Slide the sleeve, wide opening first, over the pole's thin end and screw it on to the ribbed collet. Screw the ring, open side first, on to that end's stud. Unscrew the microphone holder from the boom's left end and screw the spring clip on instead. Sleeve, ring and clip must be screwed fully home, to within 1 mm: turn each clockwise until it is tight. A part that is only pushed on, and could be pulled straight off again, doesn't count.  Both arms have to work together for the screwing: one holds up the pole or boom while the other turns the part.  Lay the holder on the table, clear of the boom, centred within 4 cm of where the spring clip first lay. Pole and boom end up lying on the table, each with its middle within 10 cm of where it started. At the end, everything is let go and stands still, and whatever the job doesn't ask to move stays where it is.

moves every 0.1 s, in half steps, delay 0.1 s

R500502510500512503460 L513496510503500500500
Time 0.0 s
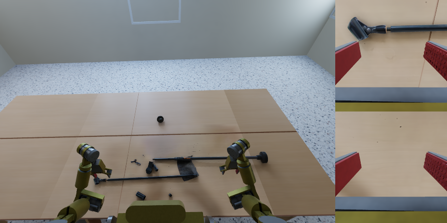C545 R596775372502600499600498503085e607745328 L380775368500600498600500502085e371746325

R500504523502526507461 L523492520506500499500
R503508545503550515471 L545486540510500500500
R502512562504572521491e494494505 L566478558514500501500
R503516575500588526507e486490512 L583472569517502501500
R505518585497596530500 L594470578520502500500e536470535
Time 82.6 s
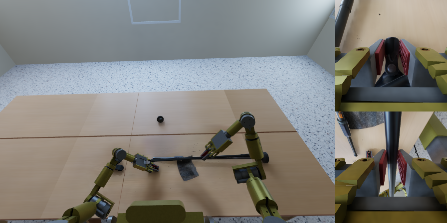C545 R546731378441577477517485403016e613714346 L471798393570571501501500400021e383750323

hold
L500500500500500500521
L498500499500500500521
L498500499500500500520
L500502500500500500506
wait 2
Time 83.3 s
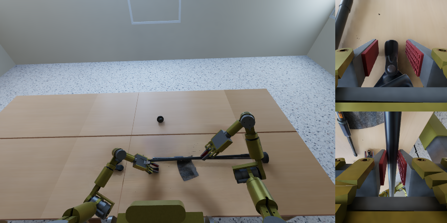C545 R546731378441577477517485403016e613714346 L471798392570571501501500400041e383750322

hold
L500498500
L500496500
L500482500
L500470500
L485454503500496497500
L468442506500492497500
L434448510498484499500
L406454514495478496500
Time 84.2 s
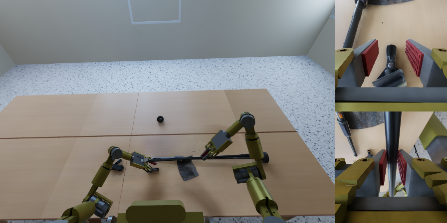C545 R546731378441577477517485403016e613714346 L466788393571571504506499400041e379750322

L382466515494474495500
L369474515494470495500
L368482517495470494500
L368490517495470494500
L367504516493470492500
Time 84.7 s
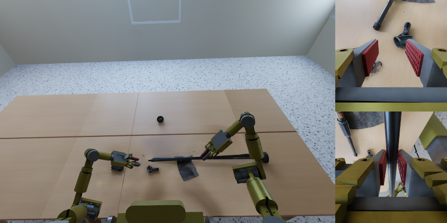C545 R546731378441577477517485403016e613714346 L433779398572567519531493405041e364752313

L367512516493470492500
L371520514493472492500
L379524513495474491500
L387528512495474491500
L395528512495476491500
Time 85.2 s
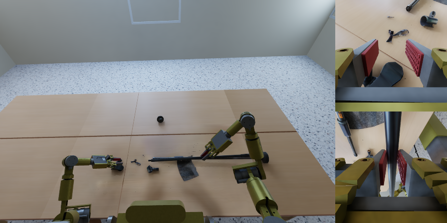C545 R546731378441577477517485403016e613714346 L399783402570562534554484418041e353753303

L425522508496484492500
L455514506498490496500
L480506503
L496500499
hold
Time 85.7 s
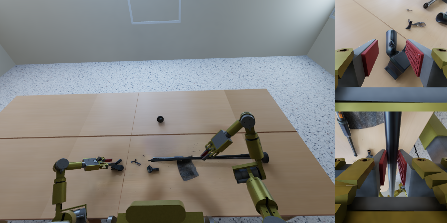C545 R546731378441577477517485403016e613714346 L385788403569560540562479425041e350753300

hold
L505504504
L511508509
L526518515500502500500
L537528521
L539530522
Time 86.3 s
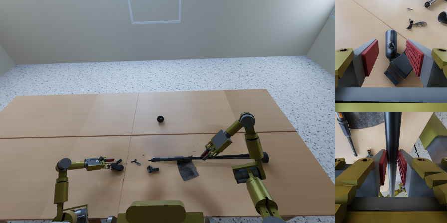C545 R546731378441577477517485403016e613714346 L388791405569560540562479424041e352753301

L539530522500502500500
L532522517
L523516513
L512510507
L508504503
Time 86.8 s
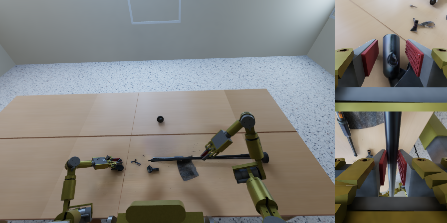C545 R546731378441577477517485403016e613714346 L396797410570560539561479424041e356754304

L503502502500500500460
L500500500498500499460
L500498500500500500473
L500498500500500500477
L500500500500500500477
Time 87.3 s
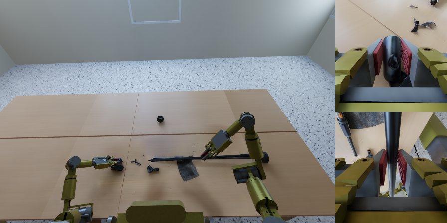C545 R546731378441577477517485403016e613714346 L397797411570560539561479424024e356754304

L500498500500500500478
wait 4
R510502503499500502490 L500492500
R521504506 L500486500
R531506506497500500490 L502466501
R537508508 L504448498497500498490
R518504506 L517434488488500486490
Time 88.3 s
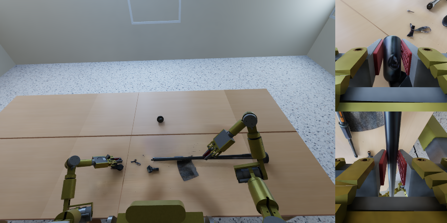C545 R551732379440577476518484403016e615713345 L397793410570560538561477424024e356754305

R499498502 L529426479481498478490
R480496497 L548416467466496466490
R466494494 L568408454451496452490
R474494495 L574408453447500451490
R487496497 L573412451444504454490
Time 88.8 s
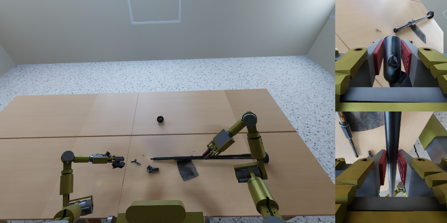C545 R549731379440577477517484403016e614713346 L410771400586546522549436441024e357750311

R493500500 L576408447437506457490
L581406444435510457490
L580408445435514463490
L576414447437518467490e550498526
L577410446435524470490e558496527
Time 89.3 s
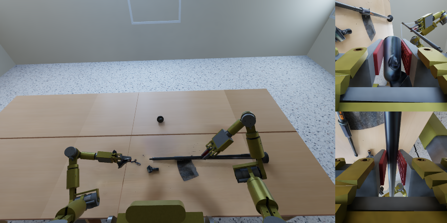C545 R548731379440577477517484403016e613713346 L431746385599513495513401493024e366748319

L581404444432530470490
L577408446436532476490
L574414446439534481490
L568422451447534484490
L560430455453534486490
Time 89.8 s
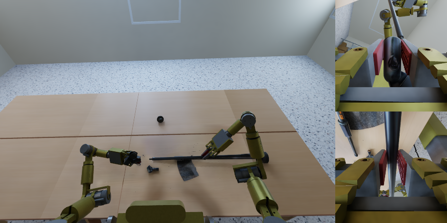C545 R548731379440576476517484403016e613713346 L452721370593479470498416554024e380748324

L542452469469524491490
L523474483484514495490
L510488493491506498490
L504496498
hold
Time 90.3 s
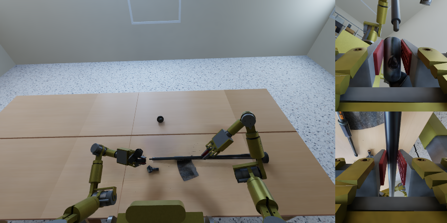C545 R548731379440576476517484403016e613713346 L460712364586466462504430571024e388747324

hold
hold
L502500501500500500507
L503500502
L508498503
L511498506499500502500
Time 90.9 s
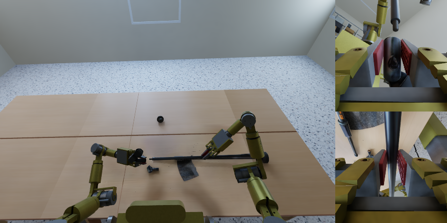C545 R548731379440576476517484403016e613713346 L461712365586466462504430571024e388747325

L515500507e488496506
L515500507e485496506
L515504504
L518504503502502501500
L514504501518506503500
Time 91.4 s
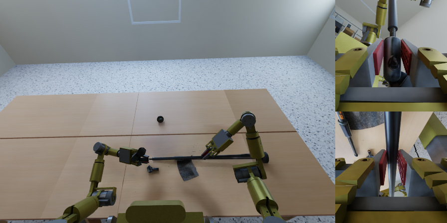C545 R548731379440576476517484403016e613713346 L465712366586466461504430571024e387745327

L510502500534508506500
L507500500549510508500
L504502501562512508500
L502500501568514510500
L502500501569514513500
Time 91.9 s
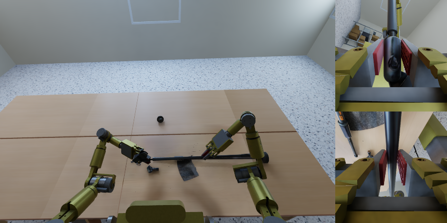C545 R548731379441577476517483403016e613713346 L466713365582492444514407533024e387727340

L502500501571514512500
L502502501577516511500
L500502503579518513500e494448518
L500502503577516511500e490464513
L500504503575514510500
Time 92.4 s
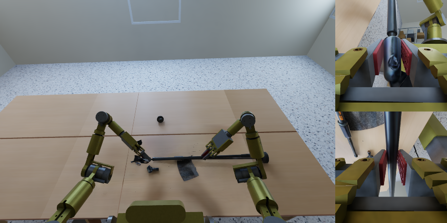C545 R548731379441577476517483403016e613713346 L467715366572543445524411461024e387709349

L500504503573516511500
L500502503570516511500
L501502506568514510500
L501502506574516509500
L502500504578516510500
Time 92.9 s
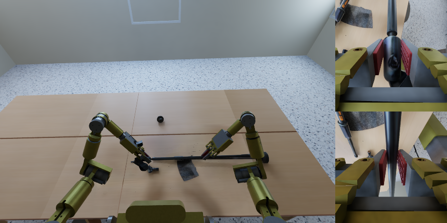C545 R548731379441577476517483403016e613713346 L466715367559578480521461410024e386706350

L502502504568514510500
L502500501559514508500
L500500500541510506500
L500502500522506504500
L497500500509504502500
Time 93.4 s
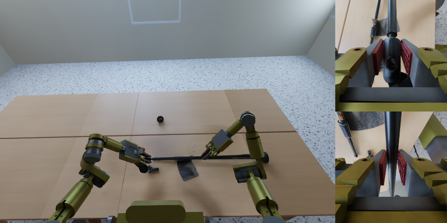C545 R548731379441577476517483403016e613713346 L467715368553583517512513402025e384708350

L493498500
L490498500
L490498500
L493498500e506504499
Le508504499
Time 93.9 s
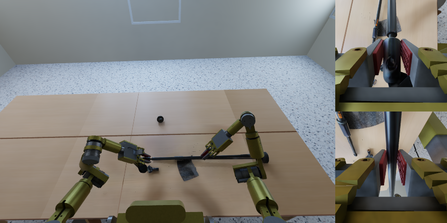C545 R547731379440576476517483403016e613713346 L466715368553582519510515402024e383708350

hold
hold
hold
R490508500 L500502500502500501514
R478514499498502499490 L500502500502500501514
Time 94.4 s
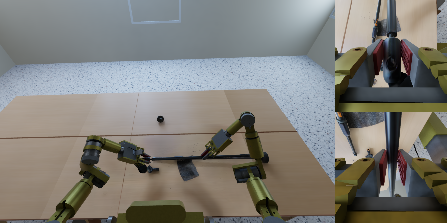C545 R546731379440576476518484403016e612714346 L465715367553583518510515402025e384709349

R452530496500502497490 L500500500500500500511
R428544498502502497490
R412552496502502494490 L502494501
R404558494502504494490 L503488500
R399560493502502494490 L506474495
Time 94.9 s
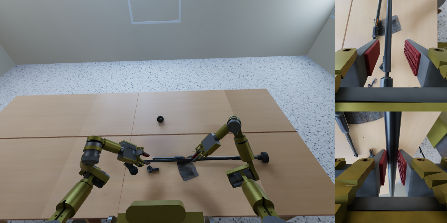C545 R530741380442579480513485402016e604720346 L465715368553583519510516402037e385707350

R399560493502502494490 L509462495
R399558493504502495490 L500450493
R401558491504502495490 L490442490
R401560491502504494490 L477448490
R399560493503502492490 L469460491
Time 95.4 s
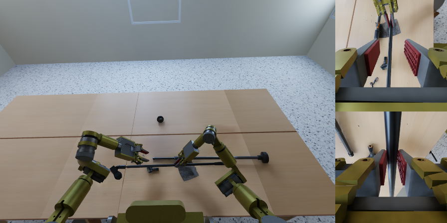C545 R502757379446583484509487401016e588727344 L464703366553583519510516402037e387698352

R404556494502502494490 L474474495e500486500
R408552492502502494490 L480482497e503494500
R405556492502504494490e456486501 L490492497
R401558491504504495490e455478503
R416560494503502492490
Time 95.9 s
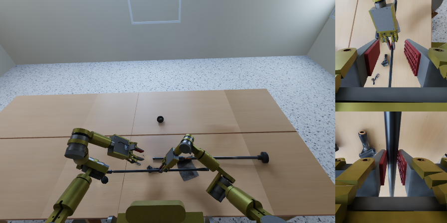C545 R475774377450586488505489401016e573727342 L459698364553583519510516402037e386694352

R421558495502502494490
R444556494
R466554494e484496498
R487552497e500500500
R502548501
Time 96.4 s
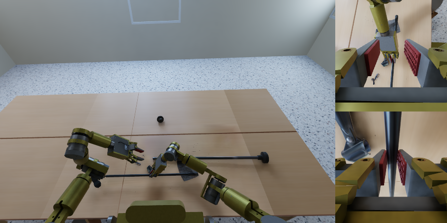C545 R459789376452587490503490401016e562725341 L459698364553583519510516402037e386694352

R501536498
R503526500
R502516501
R502508501
R500504500
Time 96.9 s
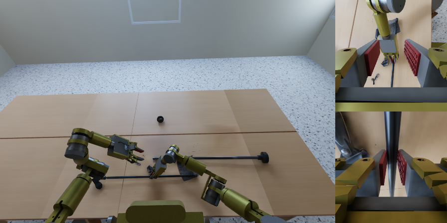C545 R459795377452587490503491400016e562727340 L459698364553583519510516402037e386694352

hold
hold
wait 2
R502500501501500498524
R502500501501500498524
R500500500500500500522
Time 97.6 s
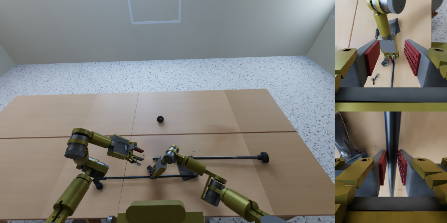C545 R459796377452587491503491400025e562727340 L459698364553583519510516402037e386694352

R500500500500500500506
hold
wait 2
R501500498
R503498500
R508486503
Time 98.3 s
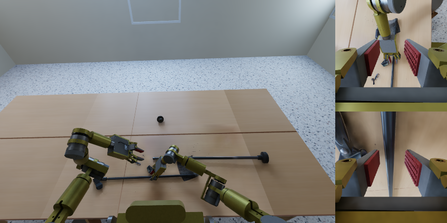C545 R459795377452587491503491400038e562727340 L459698364553583519510516402037e386694352

R513476503
R524456506
R534440508
R535438510
R535440510
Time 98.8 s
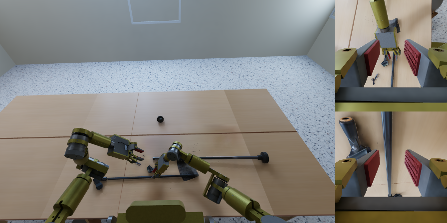C545 R465785377453588490504491400038e566725342 L459698364553583519510516402037e386694352

R525456507e528480519
R516472505e522482514
R510488503
hold
hold
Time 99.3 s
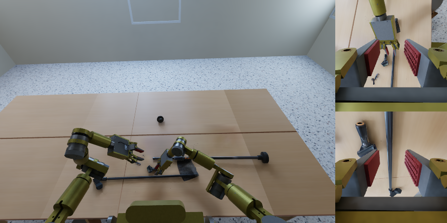C545 R470776378452587490503491400038e571722345 L459698364553583519510516402037e386694352

hold
hold
hold
hold
hold
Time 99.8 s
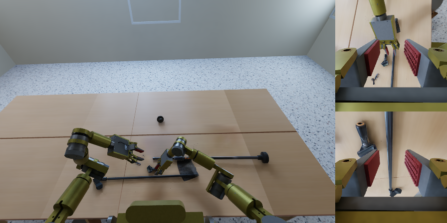C545 R470776378452587491503491400038e571722345 L459698364553583519510516402037e386694352

hold
hold
hold
hold
hold
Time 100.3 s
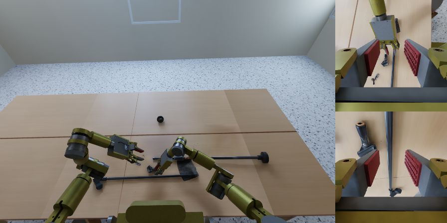C545 R470776378452587491503491400038e571722345 L459698364553583519510516402037e386694352

hold
hold
hold
hold
hold
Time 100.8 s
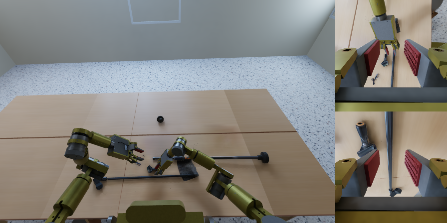C545 R470776378452587491503491400038e571722345 L459698364553583519510516402037e386694352

done
